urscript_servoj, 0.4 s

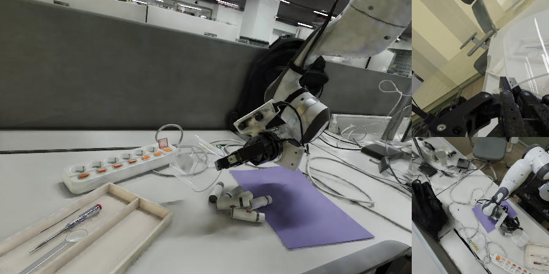R joints -28 49 5 -106 51 81 65, 448 47 136, -25 96 -8, 70 12 -70, 6. Camera 75 327 366, 80 -49 -36, -45 -87 18
servoj([-0.4844, 0.8530, 0.0859, -1.8535, 0.8883, 1.4123, 1.1293])
rq_move(236)

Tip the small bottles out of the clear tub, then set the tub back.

servoj([-0.4778, 0.6633, 0.0341, -1.8979, 0.8227, 1.3999, 1.2408])
rq_move(254)
